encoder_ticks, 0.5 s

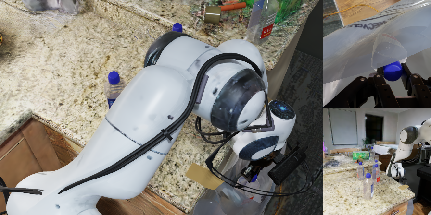R joints -14 53 -6 -111 18 161 -103, 524 -213 -189, -3 1 -100, -93 35 3, 31. Camera -97 -211 874, 54 29 -79, 47 -88 0
1894,2653,1979,787,2257,3883,872,31

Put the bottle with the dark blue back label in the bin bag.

1891,2660,1984,791,2258,3908,866,46
